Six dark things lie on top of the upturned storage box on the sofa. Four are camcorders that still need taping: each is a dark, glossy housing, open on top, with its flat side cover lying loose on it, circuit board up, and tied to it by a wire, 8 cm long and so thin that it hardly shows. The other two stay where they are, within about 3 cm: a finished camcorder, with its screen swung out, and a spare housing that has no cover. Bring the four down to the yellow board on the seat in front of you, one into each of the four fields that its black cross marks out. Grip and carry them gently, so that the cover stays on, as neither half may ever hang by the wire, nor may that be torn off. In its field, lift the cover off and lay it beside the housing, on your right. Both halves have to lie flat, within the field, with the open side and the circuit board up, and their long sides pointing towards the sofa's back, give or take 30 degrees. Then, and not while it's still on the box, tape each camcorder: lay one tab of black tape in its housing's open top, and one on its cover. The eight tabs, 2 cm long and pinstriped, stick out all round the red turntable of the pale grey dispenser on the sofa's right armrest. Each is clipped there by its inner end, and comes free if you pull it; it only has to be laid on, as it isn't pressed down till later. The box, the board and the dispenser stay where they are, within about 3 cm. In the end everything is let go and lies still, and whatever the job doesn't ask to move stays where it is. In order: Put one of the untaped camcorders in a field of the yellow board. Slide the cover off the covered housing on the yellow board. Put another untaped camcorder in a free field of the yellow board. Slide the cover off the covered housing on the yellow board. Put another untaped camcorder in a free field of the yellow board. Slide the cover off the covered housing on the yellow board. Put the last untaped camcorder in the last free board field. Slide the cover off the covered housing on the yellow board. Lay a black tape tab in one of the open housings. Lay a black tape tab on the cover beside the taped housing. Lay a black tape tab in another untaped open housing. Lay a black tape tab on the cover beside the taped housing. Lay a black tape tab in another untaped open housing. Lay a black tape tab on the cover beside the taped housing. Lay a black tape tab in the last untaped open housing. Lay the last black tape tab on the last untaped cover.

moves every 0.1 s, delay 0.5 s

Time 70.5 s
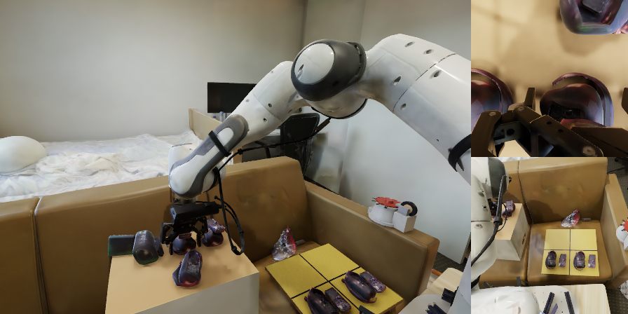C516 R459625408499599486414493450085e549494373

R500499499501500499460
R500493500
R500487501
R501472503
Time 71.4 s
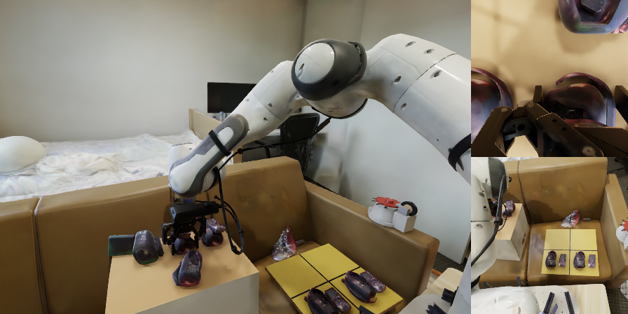C516 R458623408499599487414492450072e550493373

R542471511500501498490
R550482512
R550489510
R549493511500501499490
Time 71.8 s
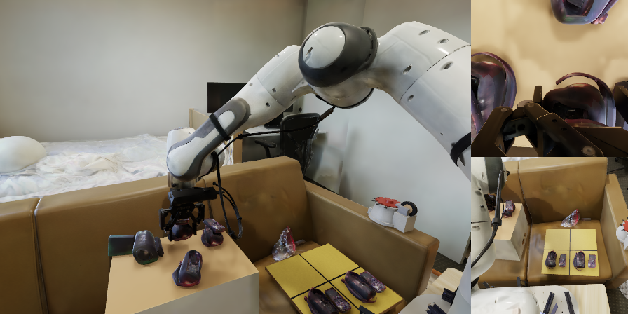C516 R458609411497599488414492450072e553486371

R547494511
R547494511502501500490
R534493508
R535492508502501500490
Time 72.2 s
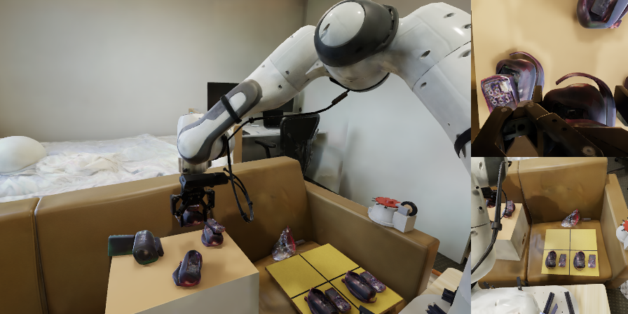C516 R470603415499599487413493451072e560479371

R537492510
R542492513502502500490
R534492512
R536492513
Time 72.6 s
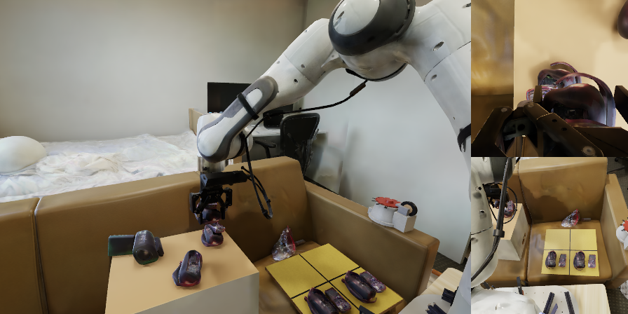C516 R483603419499599487413493452072e566474371

R538493513502501500490
R542493515503501500490
R533493513e510486489
R534492514503501500490
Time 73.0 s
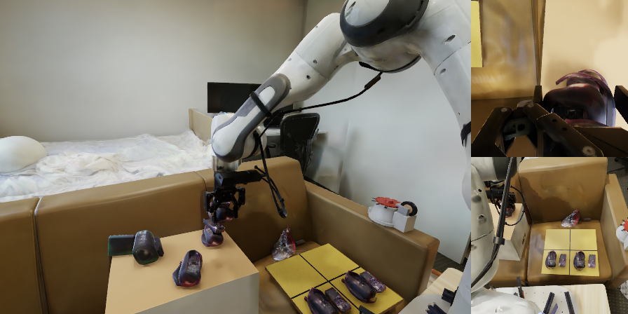C516 R494603422499599488412494453072e572470371

R536492514503501500490
R541492515503501500490
R532492513
R534492514502501500490
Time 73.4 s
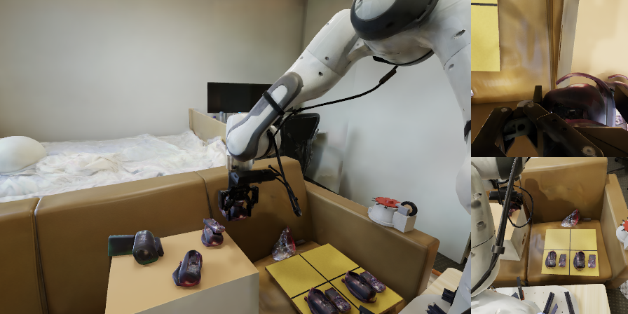C516 R506604425499599488411494454072e576467370

R536493515502502500490
R540494517503502500490
R531494515
R533496515
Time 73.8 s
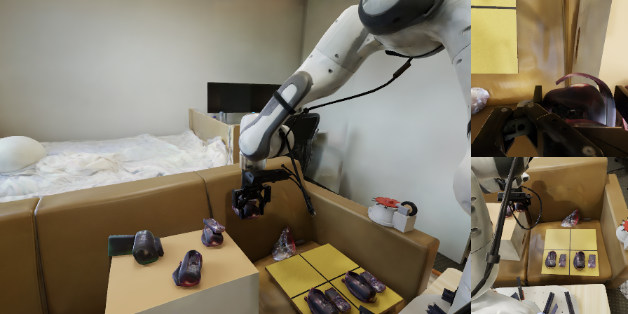C516 R518604429499599490410495456072e581464368

R534498515503501500490
R539500516
R531498514
R532500515
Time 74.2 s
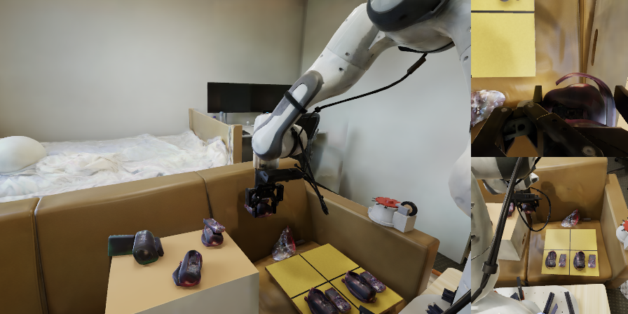C516 R528605432499600490410495458072e584463368

R534503516503501500490
R538505517503501499490
R530504515503501499490
R531507515
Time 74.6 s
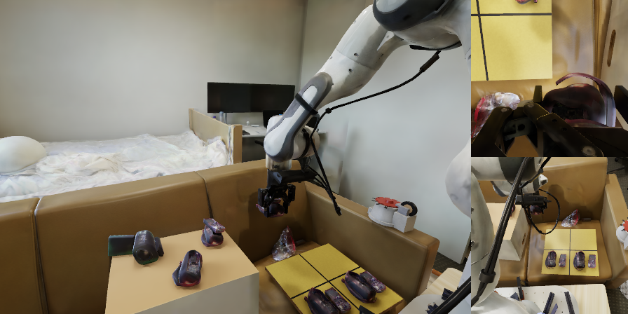C516 R539607435499600491409495459072e588462368

R532511516503500499490
R536515518503500499490
R528514517
R529518517
